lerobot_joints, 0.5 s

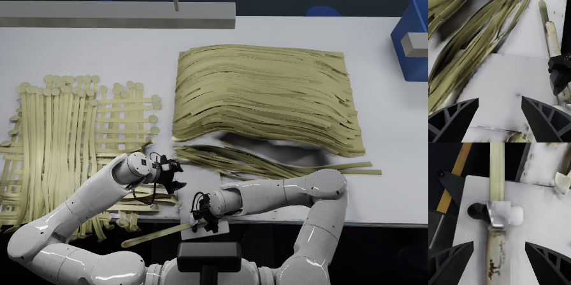R joints -14 -58 -25 -117 45 44 19, 219 34 59, -11 36 -93, 96 30 1, 59. L joints 44 -21 -32 -120 -39 47 -41, 355 121 177, 16 -52 -84, -96 -29 0, 60. Camera 56 -13 1200, 40 1 -92, 1 -100 -1
{"right_j1.pos": -13.9, "right_j2.pos": -57.6, "right_j3.pos": -25.0, "right_j4.pos": -117.1, "right_j5.pos": 44.7, "right_j6.pos": 44.2, "right_j7.pos": 18.5, "right_grip.pos": 66, "left_j1.pos": 44.3, "left_j2.pos": -20.8, "left_j3.pos": -32.0, "left_j4.pos": -120.2, "left_j5.pos": -38.9, "left_j6.pos": 47.4, "left_j7.pos": -40.7, "left_grip.pos": 66}

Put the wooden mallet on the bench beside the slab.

{"right_j1.pos": -13.1, "right_j2.pos": -59.2, "right_j3.pos": -28.1, "right_j4.pos": -115.7, "right_j5.pos": 46.3, "right_j6.pos": 41.9, "right_j7.pos": 16.2, "right_grip.pos": 67, "left_j1.pos": 44.3, "left_j2.pos": -20.8, "left_j3.pos": -32.0, "left_j4.pos": -120.2, "left_j5.pos": -38.9, "left_j6.pos": 47.4, "left_j7.pos": -40.7, "left_grip.pos": 67}
